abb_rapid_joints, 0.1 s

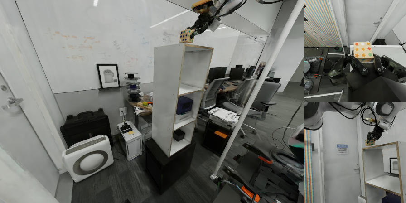R joints -23 23 3 -67 49 76 75, 641 -9 340, 3 79 -61, 100 0 4, 59. Camera 170 515 216, 78 -48 -40, -52 -85 3
MoveAbsJ [-22.6,22.8,2.9,-67.0,48.9,76.1,74.7], vmax, fine, tool0;
g_MoveTo 58.5;

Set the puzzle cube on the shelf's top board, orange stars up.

MoveAbsJ [-22.0,24.2,2.9,-65.6,48.3,75.6,77.2], vmax, fine, tool0;
g_MoveTo 18.5;
